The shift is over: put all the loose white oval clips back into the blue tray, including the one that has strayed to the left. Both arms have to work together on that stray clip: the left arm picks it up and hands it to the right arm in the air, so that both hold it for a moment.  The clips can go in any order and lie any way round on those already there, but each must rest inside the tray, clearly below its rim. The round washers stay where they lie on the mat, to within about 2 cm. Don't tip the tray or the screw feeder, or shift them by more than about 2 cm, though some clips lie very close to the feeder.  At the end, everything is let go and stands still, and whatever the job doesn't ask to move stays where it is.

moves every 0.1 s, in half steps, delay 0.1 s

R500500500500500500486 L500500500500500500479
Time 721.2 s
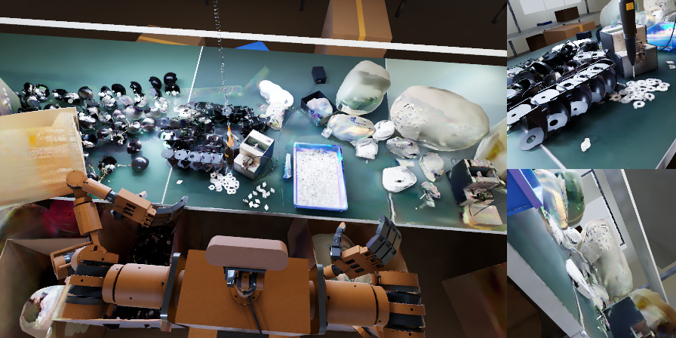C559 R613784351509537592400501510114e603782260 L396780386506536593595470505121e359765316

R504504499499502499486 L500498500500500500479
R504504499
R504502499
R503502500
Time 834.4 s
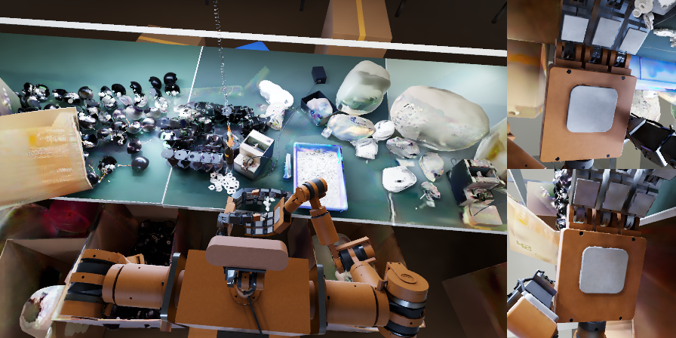C559 R505791382408469524538444573114e588769313 L510785367594485469531576557111e394779289

L501500504
L500500506
hold
hold
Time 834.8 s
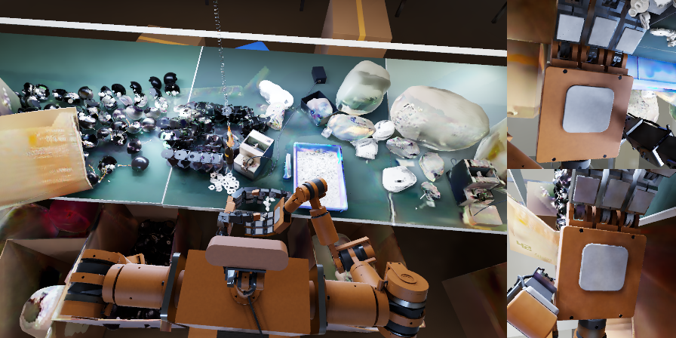C559 R505791382408469524538444573114e588769313 L510785368594485470531576557111e395779289

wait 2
L500500511
L503500523
L506498528
L504498527
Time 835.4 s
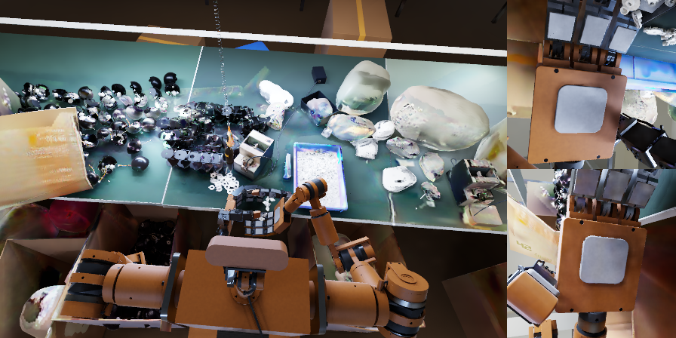C559 R505791382408469524538444573114e588769313 L511785372594485470531576557111e396779291

R500500497 L504498527
L506498525500498500500
R500498497 L506498525
R500498497 L506498528497500500500
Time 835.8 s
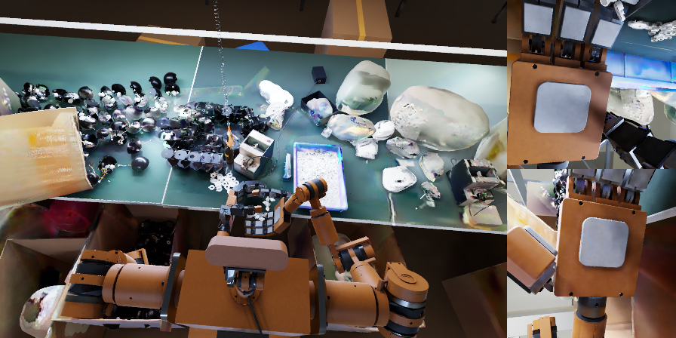C559 R505791382408469524538444573114e588769313 L512785377594485470530576557111e398779294

L504498521
R500488497 L503498520
R500478497 L504500524
R499478499 L506500528
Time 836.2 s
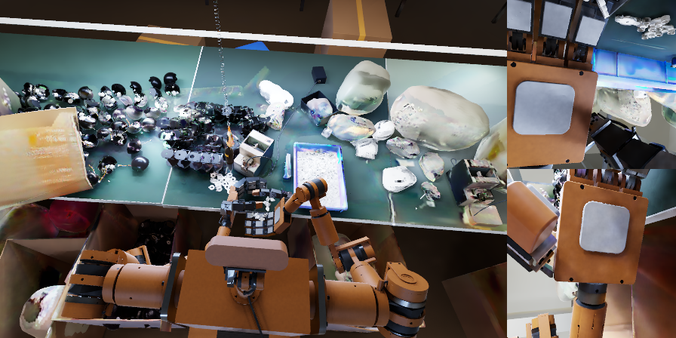C559 R506790382408470525538444573114e588769313 L513784382594485470530577557111e399779297

R499486499 L503500517
R499484499 L501500504
R499474499 L500500500
R499470499
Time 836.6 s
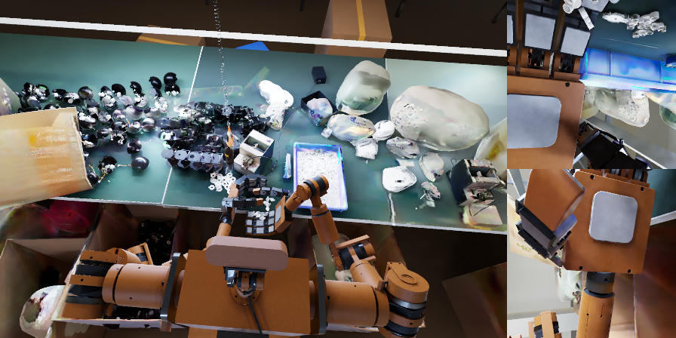C559 R506786382408470525538444573114e588767315 L514785385594485471530577557111e401778299

R499470499
R500470500
R500472500
R499484499
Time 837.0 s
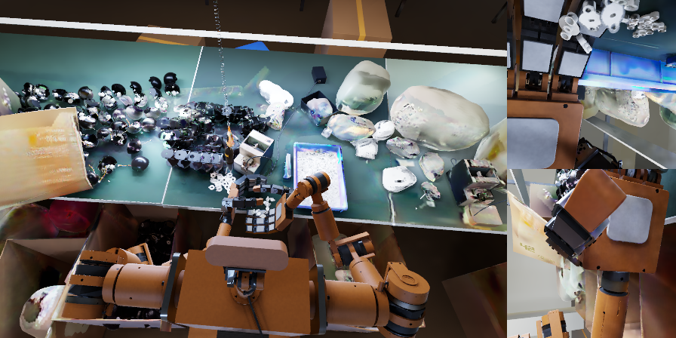C559 R506781382408470525538444573114e587765318 L514785385594485471530577557111e401778299

R501486507
R504482516
R504480518
R506484520e511484523
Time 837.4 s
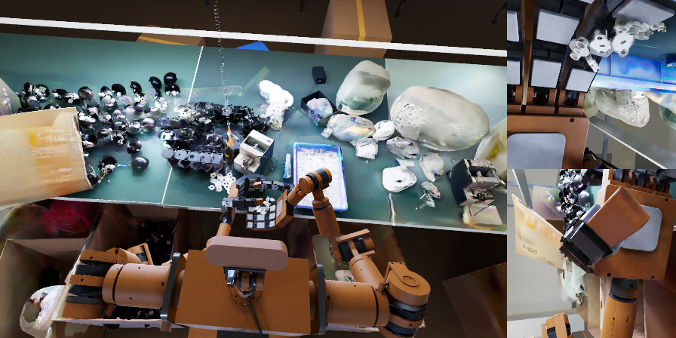C559 R507777385408470525539443573114e587763321 L514785385594485471530577557111e401778299

R510490521e514486520
R510490521500500503500
R510492524
R506494517
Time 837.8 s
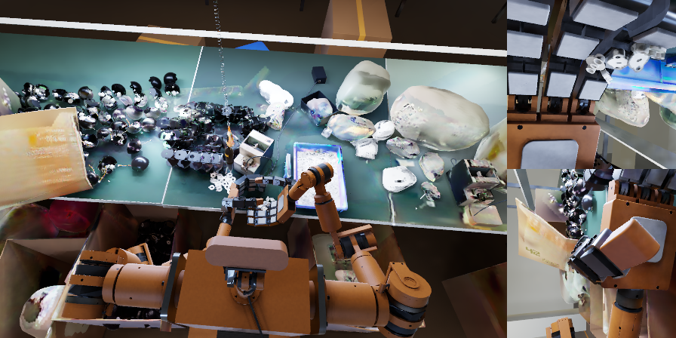C559 R508775389408469525539444573114e588760324 L514785385594485471530577557111e401778299

R510494513500498503500
R516492516501498504500
R518490518501500504500
R517492517500500506500
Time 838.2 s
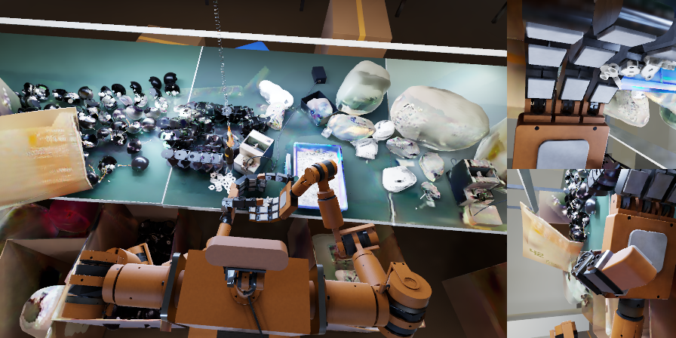C559 R512773394409467525540444573114e590759326 L514785385594485471530577557111e401778299

R516494513
R518492510500504503500
R521488507500506503500
R524490507501508501500
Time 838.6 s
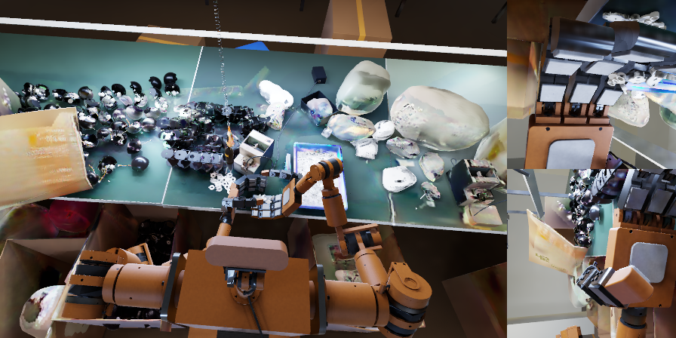C559 R515772397410465527543445572114e592759326 L514785385594485471530577557111e401778299

R525490506501508501500
R524490504500508503500
R514494503e497506492
R514494503501504501500
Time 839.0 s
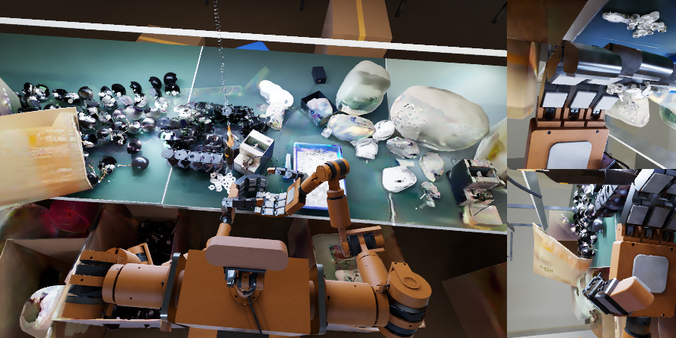C559 R520769398413463532549446569114e595760325 L514785385594485471530577557111e401778299

R523492506501508501500
R523490506500508503500
R523490506500508503500
R523488506500508503500
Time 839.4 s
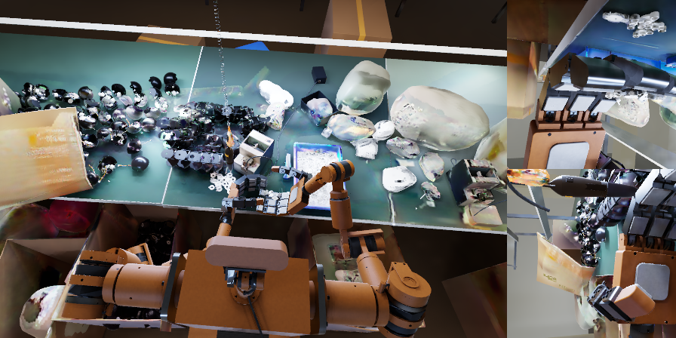C559 R525767400416461538554446565114e595761324 L514785385594485471530577557111e401778299

R514494503
R516494504501506501500
R523490506501508501500
R524490504500508503500
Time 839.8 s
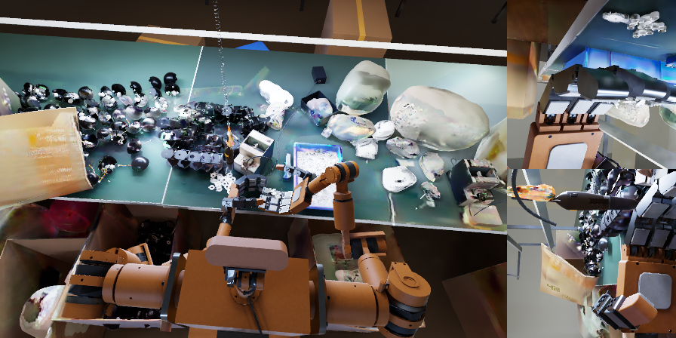C559 R529765401419460542558447562114e597761323 L514785385594485471530577557111e401778299

R523490506500510503500
R524490507501510501500
R514494503
R516496501500506503500
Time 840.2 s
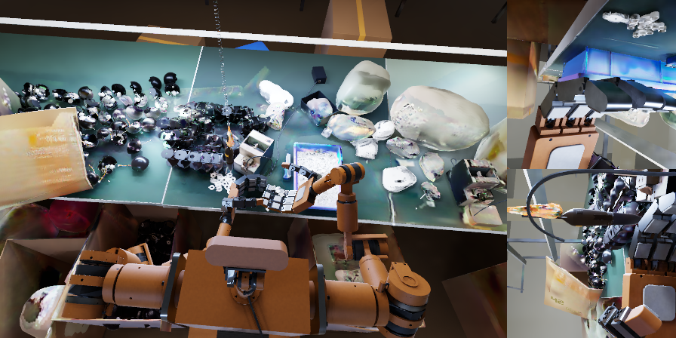C559 R533764403422459547563448558114e598762322 L514785385594485471530577557111e401778299

R523494503500512503500
R525494506501512501500
R524492504501512501500
R525492506500512500500
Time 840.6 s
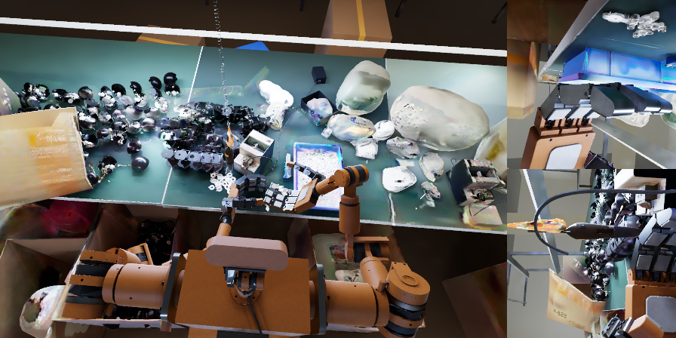C559 R538762404427457553568448552114e599763321 L514785385594485471530577557111e401778299

R514496503500506500500
R516496501501510501500
R523496503501514501500
R525496503500516500500
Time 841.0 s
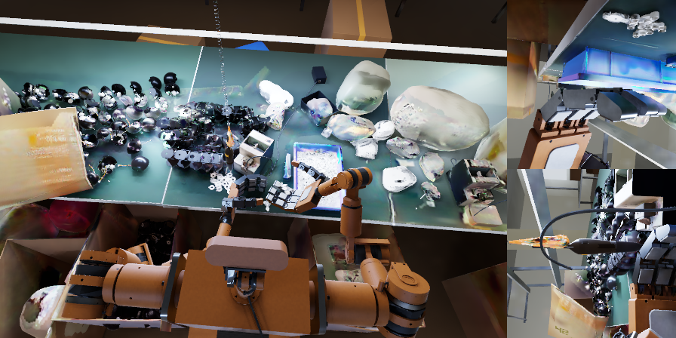C559 R543761405432456559573449545114e599764320 L514785385594485471530577557111e401778299

R525494503500516500500
R517496503500510500500
R517498503500510500500
R523496503501516501500
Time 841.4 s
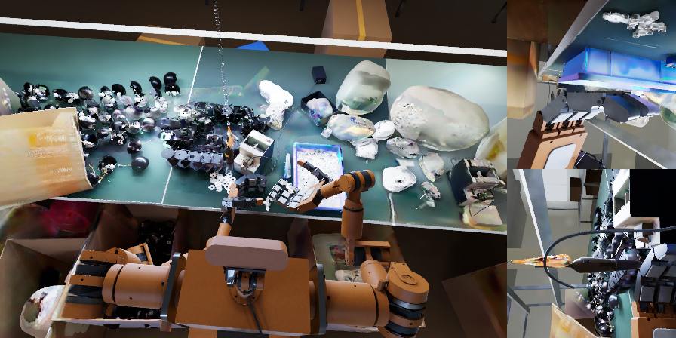C559 R548760406439456566578449537114e599765318 L514785385594485471530577557111e401778299

R525496503501516501500
R524496504500516500500
R517498503500510500500
R517498503500510500500
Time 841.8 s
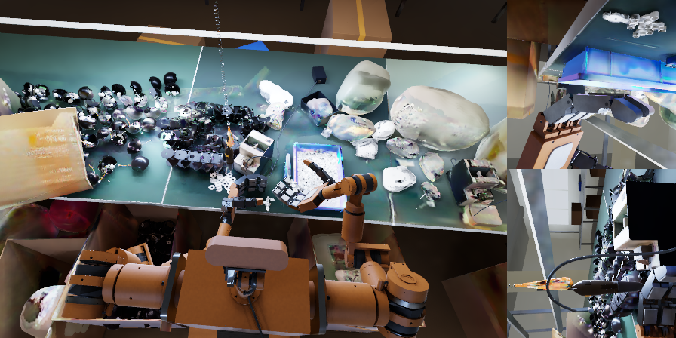C559 R554760408448456573582449527114e598766316 L514785385594485471530577557111e401778299

R523498506500514500500e477504492
R524498507500514500500e472504492
R524500507500516500500
R520498506500514500500
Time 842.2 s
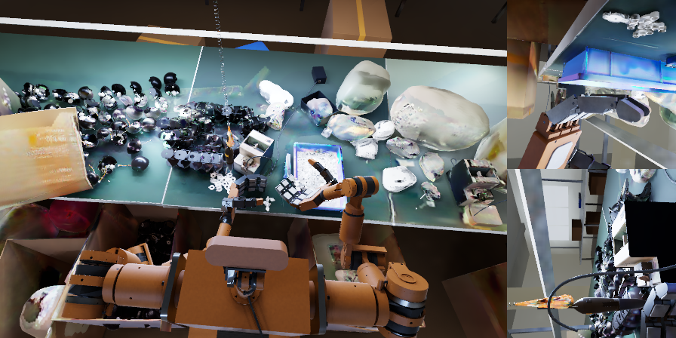C559 R559759409456456578584449518114e595767315 L514785385594485471530577557111e401778299

R518498504500512500500
R521500507500512500500e472502492
R524500510500512500500e463502492
R527500510500516500500
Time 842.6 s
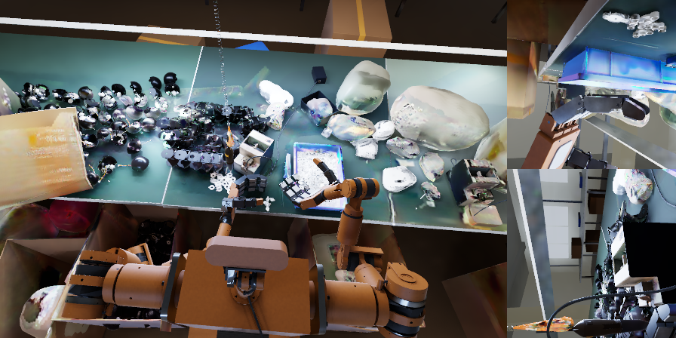C559 R564759411465456583586449509114e592767315 L514785385594485471530577557111e401778299

R524500510500514500500
R511500506500506500500
R513500504500508500500e472500494
R521500507500512500500e465498493
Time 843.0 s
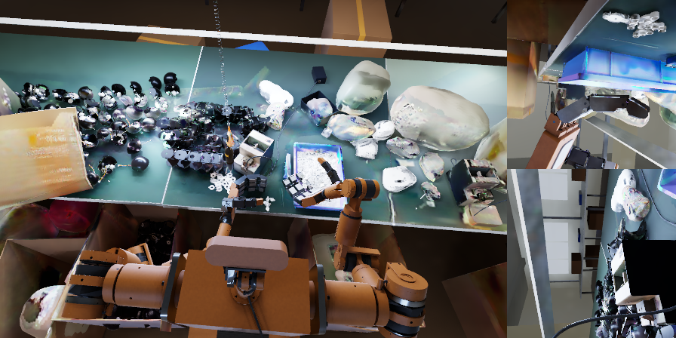C559 R568759413472456585586449502114e589767314 L514785385594485471530577557111e401778299

R524502510500514500500
R523500511500514500500
R524500510500514500500
R513500504500508500500e476498496
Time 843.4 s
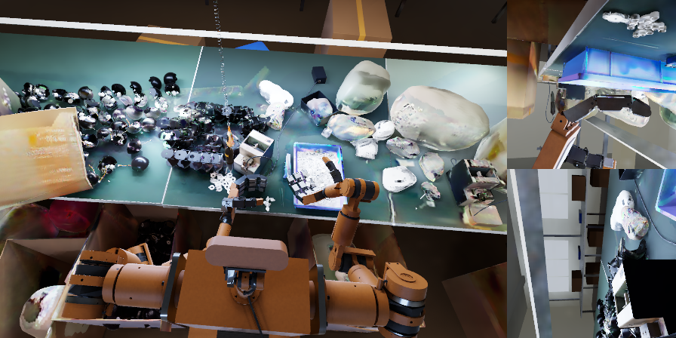C559 R573759415482456588586449492114e584767314 L514785385594485471530577557111e401778299

R514500506500508500500e472496494 L504498499
R521498510500512500500 L508498497
R520500508500512500500 L508498497
R518500507501512499500 L506498497
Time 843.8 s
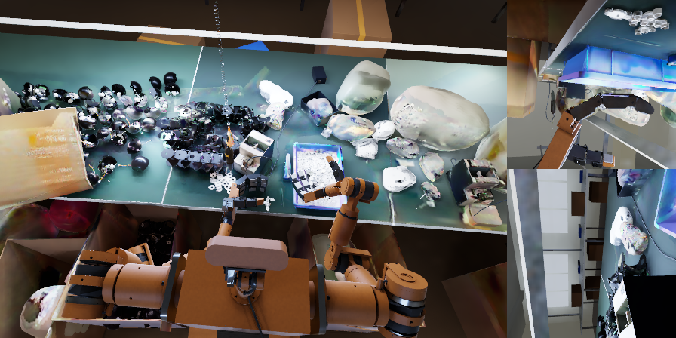C559 R578759416489456589585449485114e581766314 L514784385594485471530577557111e401778298

R517500508501510499500 L506498497
R516500507500508500500e476494499 L506500497
R510498504e473492499 L504498499
R508500503500506503500 L503498500
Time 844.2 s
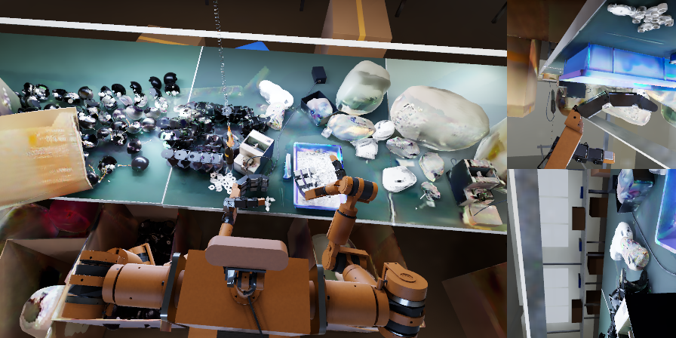C559 R581759418495456589583449479114e578765314 L516784384594484471530577557111e403778298

R510502504500506503500 L503500500
R510502504500504500500 L504500499
R510502504500504500500 L504498499
R510502504499504501500
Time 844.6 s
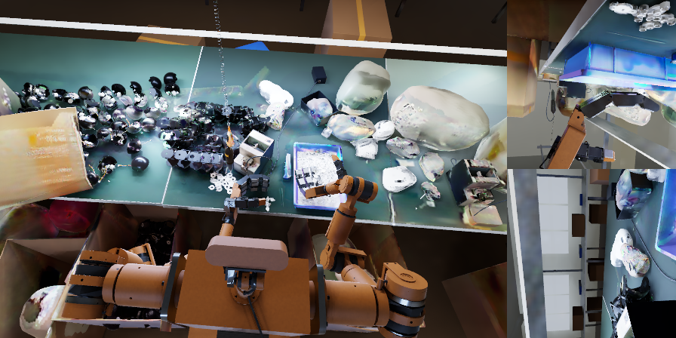C559 R584760419500456590583450475114e576764314 L516783384594484471530577557111e403778298

R507500504499504501500e484492501 L501500499
R506500503500504500500e483494500 L504500499
R504500501
R504500501499502501500
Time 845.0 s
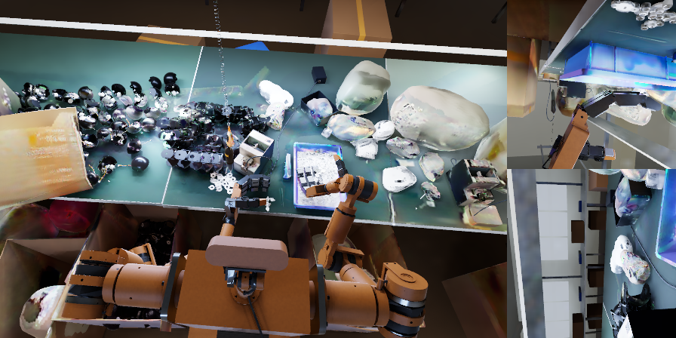C559 R586760420503456590582450473114e575763314 L517783384594484471530577557111e404778298

R504502501 L501500499
R506500503500502500500
R503500503501502501500 L501500499
R501500501501502501500 L503500500
